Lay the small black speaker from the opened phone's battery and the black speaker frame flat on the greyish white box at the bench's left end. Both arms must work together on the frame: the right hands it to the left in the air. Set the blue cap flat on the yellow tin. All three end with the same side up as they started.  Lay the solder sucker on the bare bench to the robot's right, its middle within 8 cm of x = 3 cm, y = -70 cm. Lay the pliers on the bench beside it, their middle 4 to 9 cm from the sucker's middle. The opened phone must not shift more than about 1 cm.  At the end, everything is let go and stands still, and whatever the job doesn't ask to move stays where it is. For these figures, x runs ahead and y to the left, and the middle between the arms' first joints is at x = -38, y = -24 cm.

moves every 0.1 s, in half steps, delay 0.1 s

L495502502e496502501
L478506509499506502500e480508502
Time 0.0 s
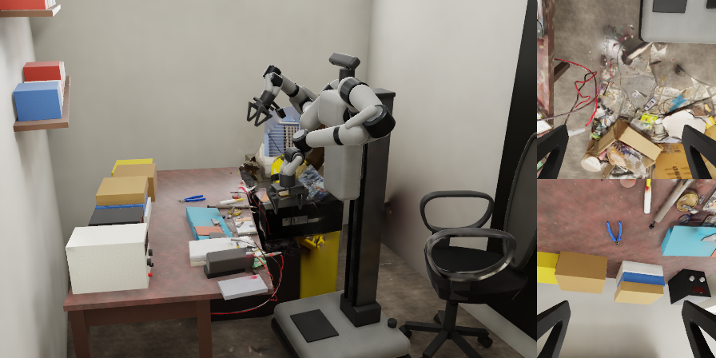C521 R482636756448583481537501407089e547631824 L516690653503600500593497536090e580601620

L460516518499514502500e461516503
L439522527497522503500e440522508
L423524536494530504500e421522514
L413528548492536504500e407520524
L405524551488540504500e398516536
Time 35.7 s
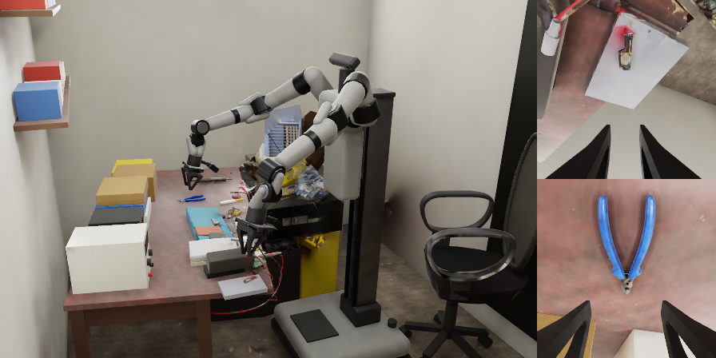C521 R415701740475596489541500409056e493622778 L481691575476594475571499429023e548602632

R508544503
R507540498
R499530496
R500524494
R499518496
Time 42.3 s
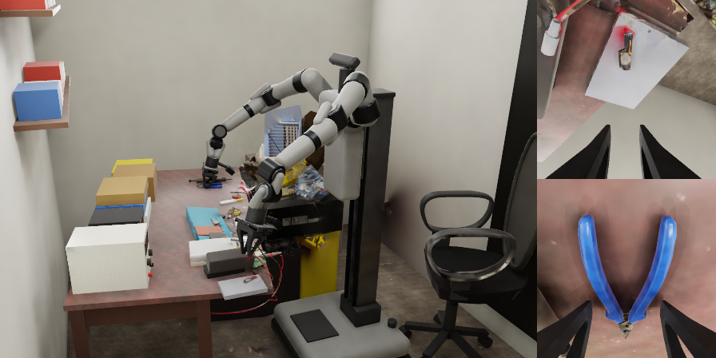C521 R429715780473596496514500401054e504615801 L481691575476594475571499429023e548602632

hold
hold
hold
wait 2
R500472500
R501444498
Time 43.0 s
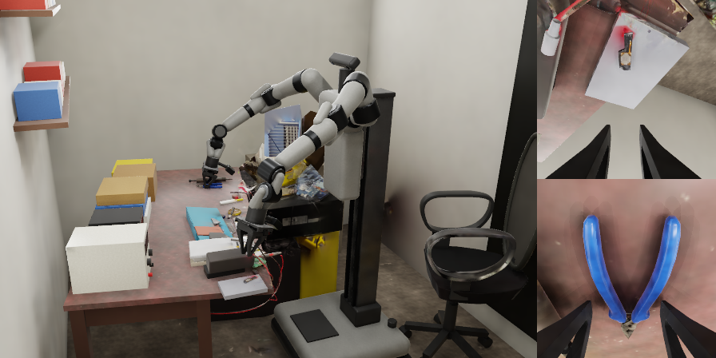C521 R429715781473596497513500401054e505614801 L481691575476594475571499429023e548602632

R502416494
R494394487
R505420468499482502500
R520456454500466500500
R534486435499460497500
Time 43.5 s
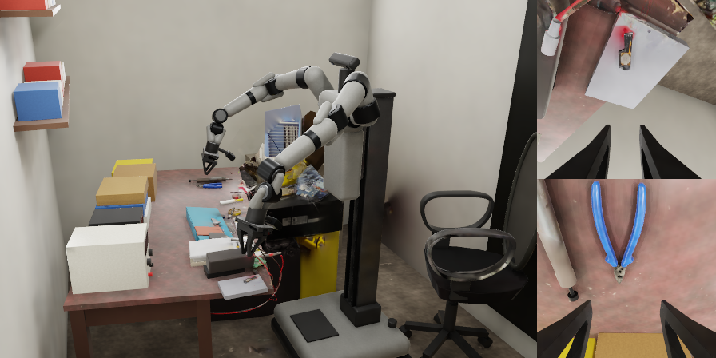C521 R430697777472596495519501402054e508604804 L481691575476594475571499429023e548602632

R544500429499460497500
R527496448498472499500
R526496445498472499495
R523492440500468500495
R525494443498472499500
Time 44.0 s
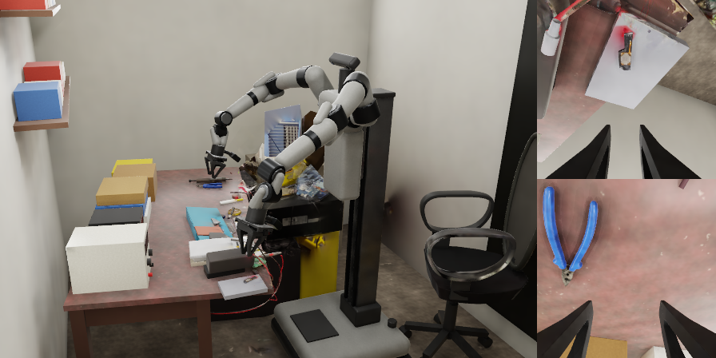C521 R438697764476596489545501411051e508603804 L481691575476594475571499429023e548602632

R529496436498470499500
R531496437500466500500
R525494443499472497500
R526494439499470497500
R531494437500466500500
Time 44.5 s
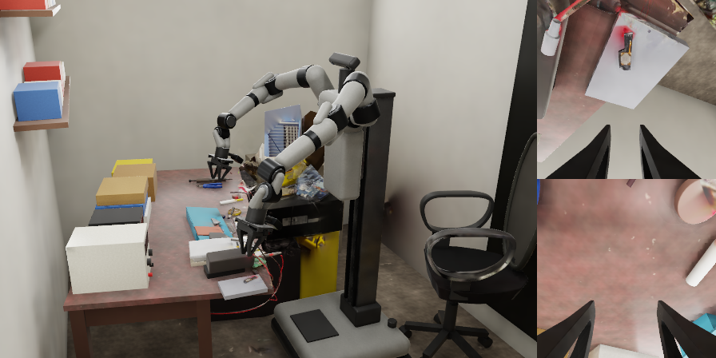C521 R444697751479596483565501424049e506603802 L481691575476594475571499429023e548602632

R529496442498472499500
R528494438497470497495
R530494439501466498495
R528494446501472498500
R531494437498470499500
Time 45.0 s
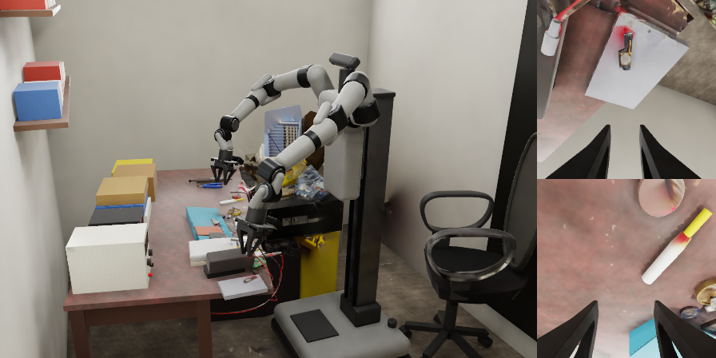C521 R451697738484596479582501442044e504604799 L481691575476594475571499429023e548602632

R531496437500466500500
R528496446499472497500
R530494439499470497500
R529494442500468500500
R528494444501472498500
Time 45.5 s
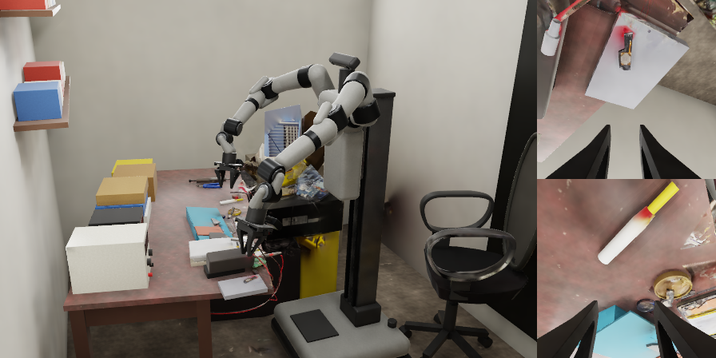C521 R457697726490596475593501464044e501606794 L481691575476594475571499429023e548602632

R525498447499476497500e485478459
R518504460500478500500e488472455
R509500463499480502500
R503492463497484501500
R504496476500490500500
